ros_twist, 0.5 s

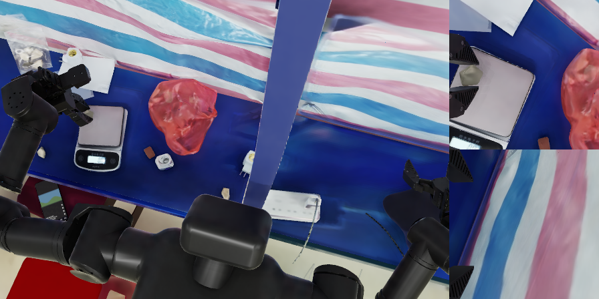R 483 -447 166, 75 29 -59, 38 -93 2, 108. L 386 499 77, 14 -21 -97, -83 -56 0, 31. Camera -104 -54 1572, 31 9 -95, 27 -96 0

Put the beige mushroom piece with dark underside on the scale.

right_twist: {linear: {x: 0.000, y: 0.000, z: 0.000}, angular: {x: 0.00, y: 0.00, z: 0.00}}
right_gripper: {position: 0.108}
left_twist: {linear: {x: 0.013, y: -0.006, z: 0.004}, angular: {x: 0.01, y: 0.01, z: -0.10}}
left_gripper: {position: 0.029}
